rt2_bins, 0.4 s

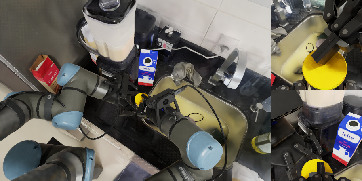R 384 113 351, 38 74 -56, 89 -46 0, 0. L 379 120 290, 37 -68 -63, -88 -47 0, 52. Camera 146 -5 939, 37 24 -89, 55 -84 0

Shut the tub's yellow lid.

0 123 106 148 130 126 128 137 128 128 128 128 128 128 221
